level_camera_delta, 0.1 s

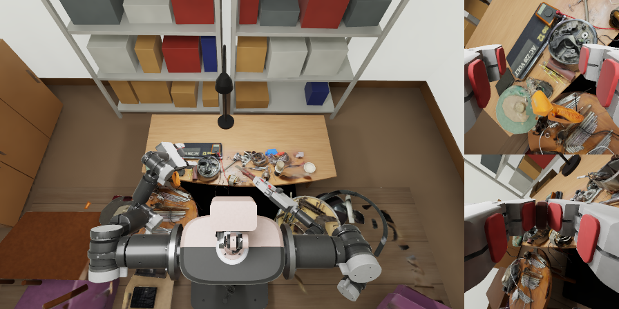R 155 1304 520, -65 25 72, 55 80 22, 18. L -230 1239 631, 21 86 47, 56 28 -78, 106. Camera 1494, 1 89 46, 100 -1 0

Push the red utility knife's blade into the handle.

R500500500 L564523510512531505501
